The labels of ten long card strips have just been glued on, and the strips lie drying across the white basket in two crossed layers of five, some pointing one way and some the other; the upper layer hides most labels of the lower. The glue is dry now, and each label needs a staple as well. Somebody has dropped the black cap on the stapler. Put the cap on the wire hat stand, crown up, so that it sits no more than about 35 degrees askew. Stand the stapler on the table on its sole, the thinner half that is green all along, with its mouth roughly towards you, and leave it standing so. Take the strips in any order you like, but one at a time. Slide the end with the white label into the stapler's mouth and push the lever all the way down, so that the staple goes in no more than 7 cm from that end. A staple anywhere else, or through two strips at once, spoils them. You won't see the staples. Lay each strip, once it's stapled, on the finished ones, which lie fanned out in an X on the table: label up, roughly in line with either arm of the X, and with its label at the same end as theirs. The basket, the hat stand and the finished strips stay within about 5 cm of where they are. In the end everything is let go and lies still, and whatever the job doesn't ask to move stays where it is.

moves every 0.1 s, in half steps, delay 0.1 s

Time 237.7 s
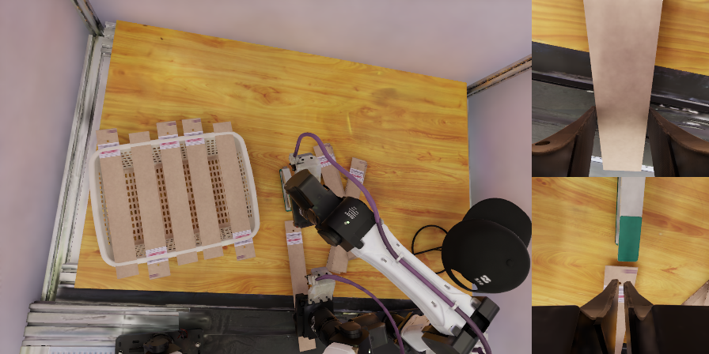C577 R558690257493597525598501522005 L565703190489598519599509510043

R502500536 L498490530
R502500528 L500490526
R503502522 L501492522
R505502518 L503494520
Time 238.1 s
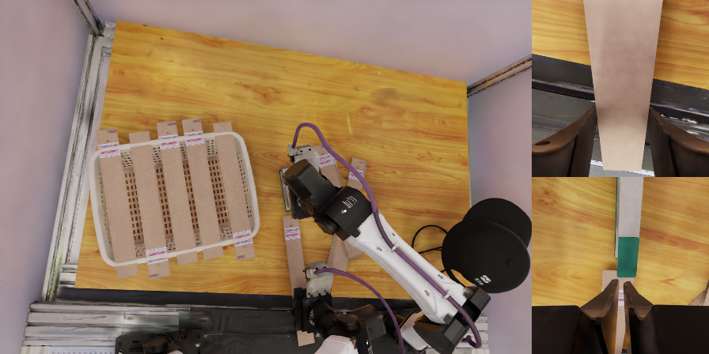C577 R557690261493596526598501521005 L564703192489598519599509510043

R503500520 L505496520
R503500522 L505498522
R503500522 L505500522
R505502518498498500500 L505500522
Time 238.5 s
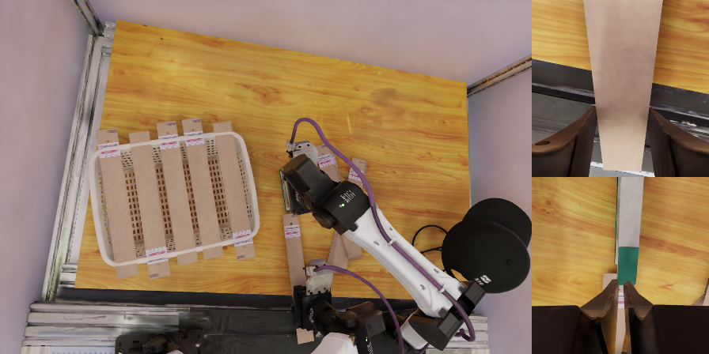C577 R556690264494596526598501521005 L564703194489598519599509510043

R505502512 L505500518
R506502506 L503500514
R506500504 L503500512
R506498504 L503500512
